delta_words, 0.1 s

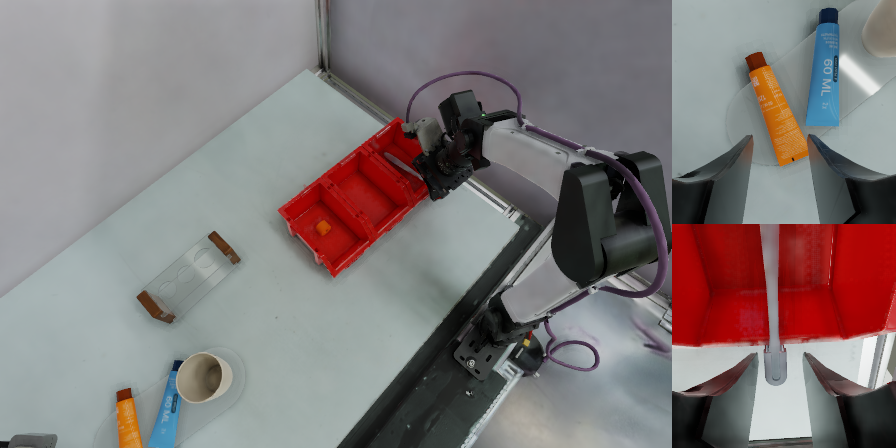R 223 719 400, -18 96 22, 76 0 64, 37. L -381 647 -104, 5 67 74, 100 -3 -4, 45. Camera 764, -1 91 40, 100 1 0

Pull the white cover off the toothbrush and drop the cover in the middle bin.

R left 1 up 1 near 1 tipaway 0 close 4 L open 1
